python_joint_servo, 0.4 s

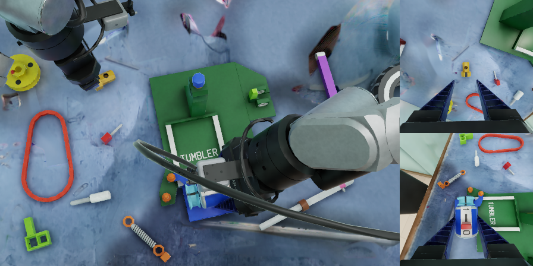R joints 68 -161 -56 -116 42 -24 25, 274 -50 57, -17 53 -83, 98 21 -6, 50. L joints -65 34 -26 -64 56 99 121, 490 174 65, 6 -16 -99, -86 -51 3, 55. Camera 155 -2 858, 27 -3 -96, -1 -100 3
right.servo_j([1.178, -2.809, -0.981, -2.025, 0.739, -0.421, 0.432])
right.gripper.move(0.050)
left.servo_j([-1.136, 0.597, -0.451, -1.117, 0.973, 1.722, 2.117])
left.gripper.move(0.055)

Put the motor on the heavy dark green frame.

right.servo_j([1.184, -2.826, -0.986, -1.988, 0.752, -0.387, 0.426])
right.gripper.move(0.045)
